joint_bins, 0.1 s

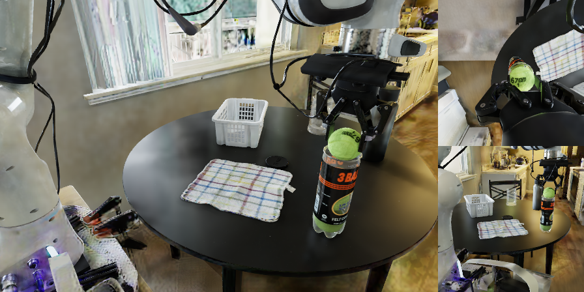R joints -20 18 -17 -101 6 118 -39, 523 -370 239, 0 0 -100, -1 100 0, 64. Camera 2 -569 490, 59 67 -45, 74 -67 -2

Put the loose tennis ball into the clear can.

128 128 128 127 128 129 128 70
